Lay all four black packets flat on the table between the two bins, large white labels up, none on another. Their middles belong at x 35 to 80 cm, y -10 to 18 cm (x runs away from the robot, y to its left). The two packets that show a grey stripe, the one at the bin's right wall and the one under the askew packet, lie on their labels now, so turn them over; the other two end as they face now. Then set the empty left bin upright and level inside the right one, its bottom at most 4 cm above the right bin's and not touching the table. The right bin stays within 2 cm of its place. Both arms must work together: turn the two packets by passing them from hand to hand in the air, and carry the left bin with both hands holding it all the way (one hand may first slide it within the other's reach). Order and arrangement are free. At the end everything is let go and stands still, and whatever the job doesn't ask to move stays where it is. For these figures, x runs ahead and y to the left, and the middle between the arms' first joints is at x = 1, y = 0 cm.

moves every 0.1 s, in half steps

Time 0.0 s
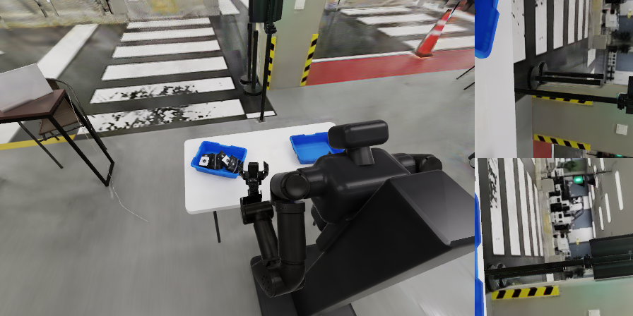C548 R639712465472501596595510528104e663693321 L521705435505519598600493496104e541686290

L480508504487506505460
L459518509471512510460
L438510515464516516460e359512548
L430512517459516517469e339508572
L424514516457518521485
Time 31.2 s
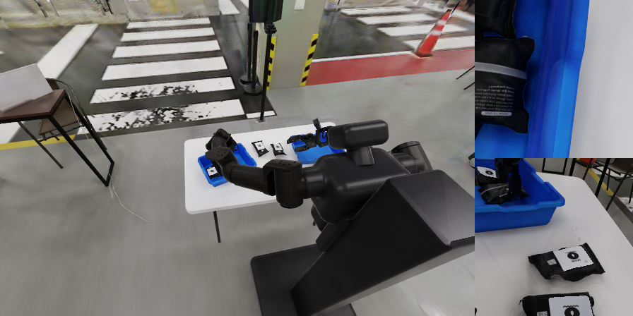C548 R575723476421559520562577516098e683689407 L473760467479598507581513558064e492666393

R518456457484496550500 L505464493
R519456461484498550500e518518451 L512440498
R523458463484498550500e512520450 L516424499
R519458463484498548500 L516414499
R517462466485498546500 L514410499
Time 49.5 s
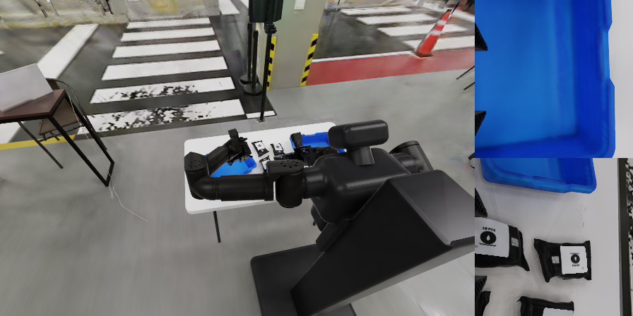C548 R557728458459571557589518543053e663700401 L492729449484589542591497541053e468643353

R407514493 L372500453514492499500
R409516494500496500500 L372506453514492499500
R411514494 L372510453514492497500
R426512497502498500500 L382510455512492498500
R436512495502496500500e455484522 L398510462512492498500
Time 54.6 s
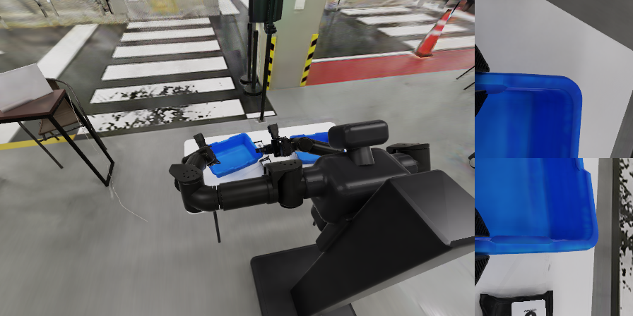C548 R532722470457570557587517545017e645683423 L457725449483582555588488546016e467637339

R621454524500508500490 L620448546502508500490
R634466527500510500490 L633460552504510497490
R634476525500510500490 L633472552504510497490
R638494524500510500490 L637488549502510498490
R640504524500510500490 L639496551502510498490
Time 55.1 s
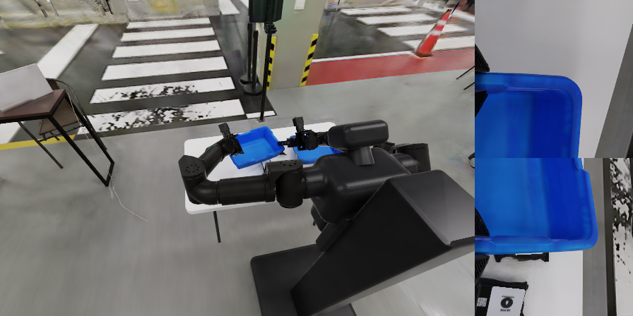C548 R562715476460569560590518540017e671681422 L486719460486581557590487541016e467642349

R639510522500510498490 L639502549502510498490
R638510524500510498490 L639502549502510498490e527568578
R640512524500510500490e605474443 L639502549502510498490e536574582
R639512522500510498490e598466439 L640506546501510496490
R639512522498510498490 L638508547499510496490
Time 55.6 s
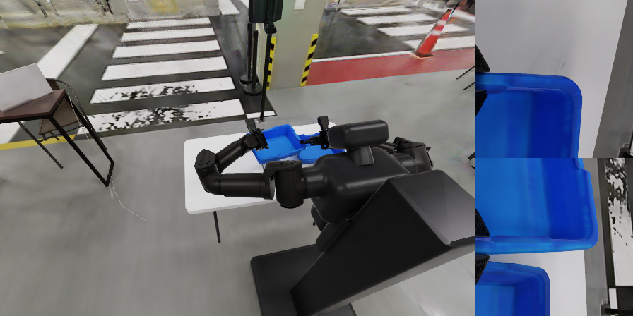C548 R596717482465569563593518533017e698673411 L519720472490581558593488534016e474657369

R640510524500510498490 L641506548500510498490
R640510524500510498490 L641504548502510498490
R637510520500508498490 L638506547500510498490e582550581
R637510520500508498490 L638506547500510498490e592544579
R637510522500510498490 L640506544499508496490
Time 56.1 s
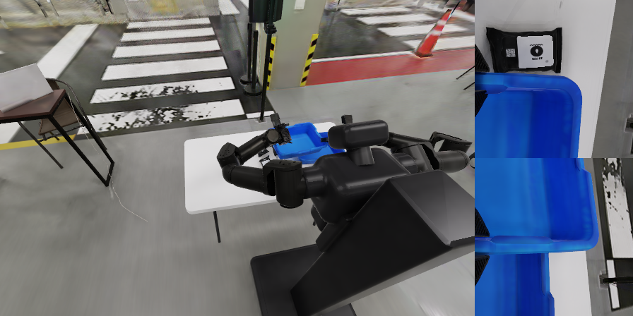C548 R634719489470569566595518525017e718651397 L557721485495581558596488526016e496669393

R639512522498510498490 L640508544499510496490
R640510524500510498490 L640504546500510498490
R634510523500508498490 L636504545500508498490
R627510521500508498490 L629504541500508498490
R597508515500508498490 L601504532500508498490
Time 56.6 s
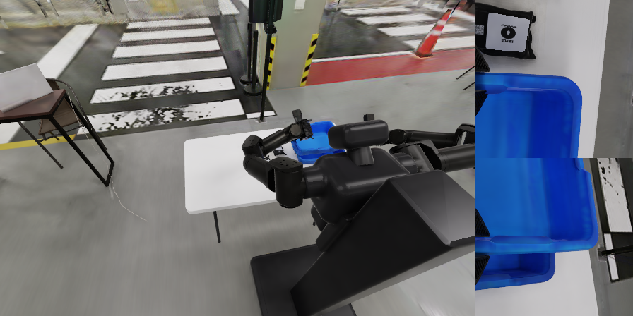C548 R666720494474570567597518518017e724634389 L588723496499581558597488519016e520670408

R571506510 L574500523502506498490
R538504506 L539500512
R515502503 L519498502
R504500499e499490504 L508498500
R504500499e499490504 L508498500
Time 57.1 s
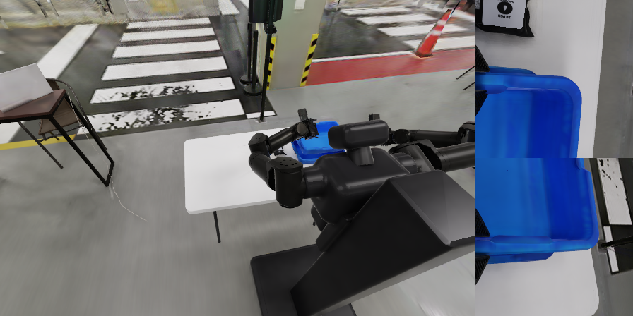C548 R672721495475570567597518517017e724631389 L594723498500581559598487518016e526669410

R504500501 L508498500
R504498501 L508498500
R504498501 L508498500
R504498501 L508498500
R504498501 L508498500
R504498501 L508498500
R504498501 L508498500
R504498501 L508498500
R504498501 L508498500
R505514503 L508514500
R505532503 L508532498
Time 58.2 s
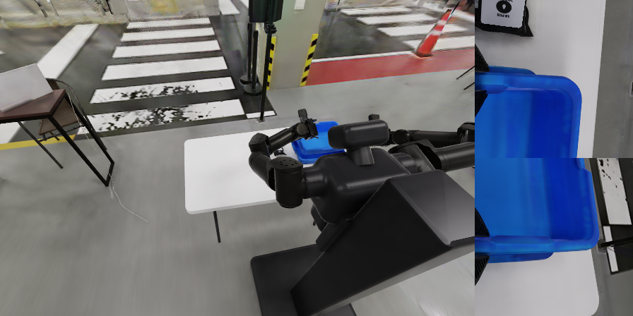C548 R672722496476570568597518517017e724631389 L594724498500581559598487518016e526669410

R504544501 L507544496
R506546499 L509544496
R506544501 L510542498
R506544501 L510544498
R506538501 L510538498
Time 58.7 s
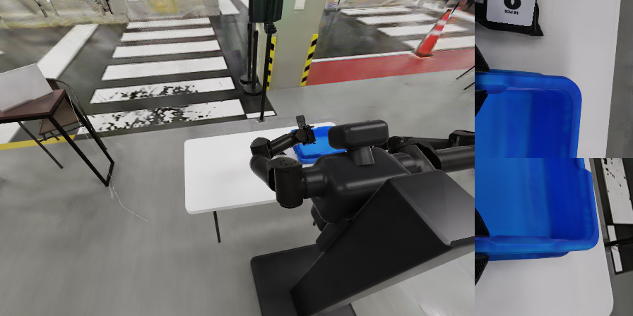C548 R672732496475570567597518517017e723640390 L594735498500581559598487518016e528673409

R506532499 L509532496
R506518501 L510518498
R506508501 L509508496
R506502501 L510502498
R506502501 L510502498e503494504
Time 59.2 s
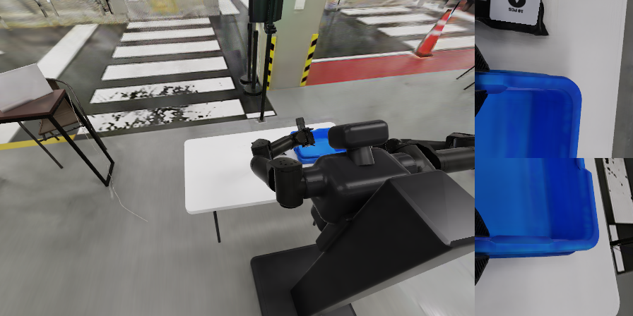C548 R672736496475570567597518517017e723643391 L594739498500581559598487518016e529674408

R504502501 L510502498
R504502499 L507502496
R504502499 L507502496
R504502499 L508500498
R504502499 L508500498
R504502499 L507502496
R504502499 L507502496
R504502499 L508500498
R504502499 L508500498
R504502499500500498531 L507502496498500498532
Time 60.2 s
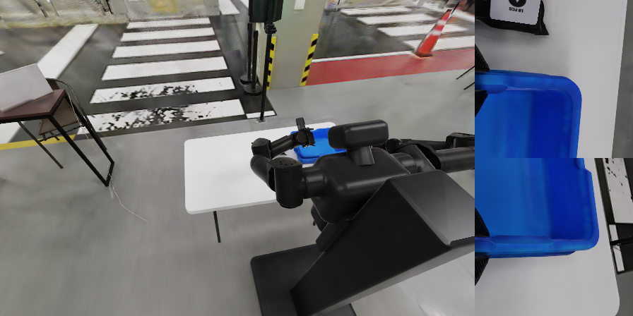C548 R672736496475570567597518517019e723643391 L594739498500581559598487518018e529673409

R504504499500500498531 L507504496498500498532
R508502500500500498524 L505500497500500498526
R523498503501502496509 L492498500500498500509
R528480486 L489480486
R526464468 L488462472
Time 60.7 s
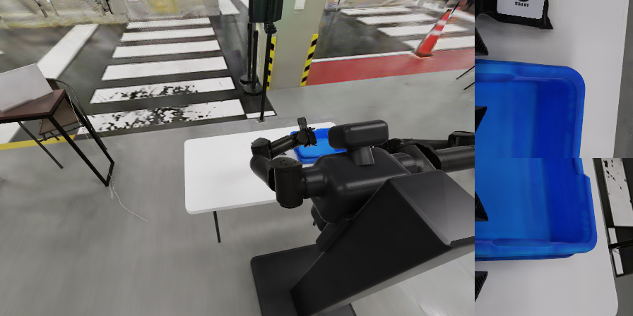C548 R672733493474569568597518518045e723638390 L597735495502581559598486517045e528673408

R526450448 L491440459
R527444435 L492430451
R523456446 L494442460
R518472459 L494458473e476480503
R512486479 L489480488e485482505
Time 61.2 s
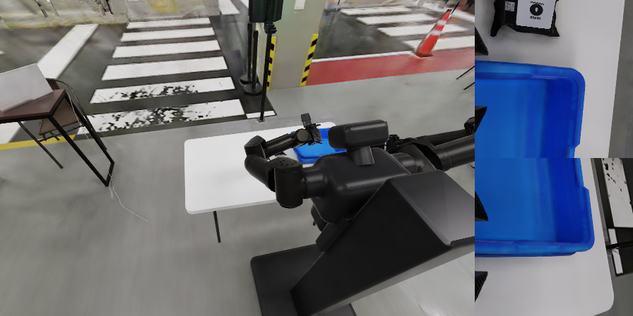C548 R676723482474570567597518518045e723617386 L597722485502581558597485517045e521671408

R509494496 L488494500
R506500501 L488504502
R507498503 L488504502
R507498503 L488504502
R507498503 L492504502
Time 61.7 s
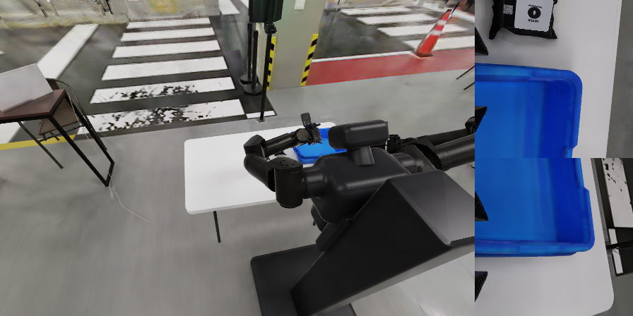C548 R677722481474570567597518518045e722616386 L596721485502581559598486517045e520670408

R507498503 L496502501
R505500503 L496502501
hold
hold
hold
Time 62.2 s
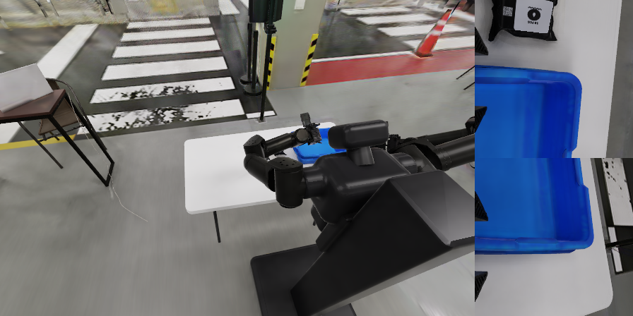C548 R677722481475570567597518518045e722616386 L596721485501581559597486517045e520670408

hold
hold
hold
hold
hold
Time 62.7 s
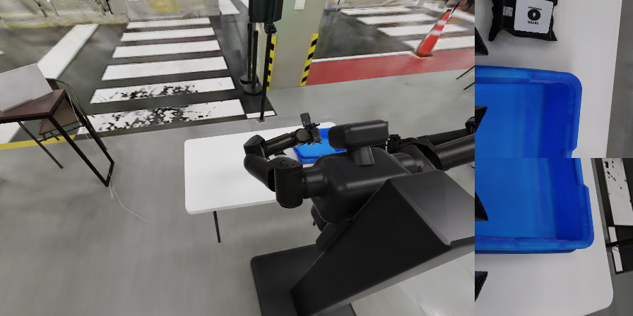C548 R678722481475570567597518518045e722616386 L596721485501581559597486517045e520670408

hold
hold
hold
hold
hold
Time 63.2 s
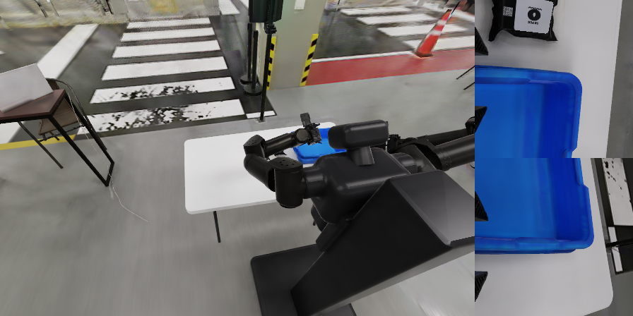C548 R677722481475570567597518518045e722616386 L596721485501581559597486517045e520670408

done
